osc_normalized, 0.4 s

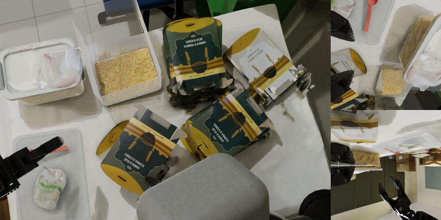R 180 74 122, 67 74 -6, 4 4 100, 4. L 327 302 179, 35 -43 -83, 19 -84 52, 59. Camera 147 35 1136, 21 -5 -98, -23 -97 0

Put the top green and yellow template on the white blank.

[0.051, 0.144, -0.341, -0.113, 0.086, -0.001, 1.00, 0.000, 0.000, 0.000, 0.000, 0.000, 0.000, -0.30]
